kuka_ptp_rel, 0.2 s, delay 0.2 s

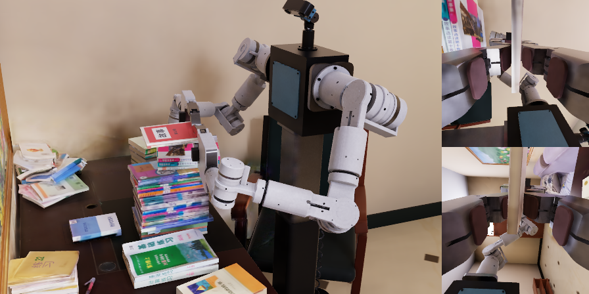R joints 117 -63 56 93 -63 50 14, 426 -7 443, 16 99 0, 0 0 -100, 18. L joints -115 -64 118 -93 -126 71 -13, 433 27 437, -15 -98 10, 1 10 100, 27. Camera 951 1674 1018, -32 -88 -34, -94 35 0

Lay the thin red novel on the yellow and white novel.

R: GRIP(17.1)
L: PTP_REL {A1 0.04, A2 0.05, A3 -0.04, A4 -0.06, A5 0.02, A6 -0.01, A7 -0.07}
L: GRIP(16.1)
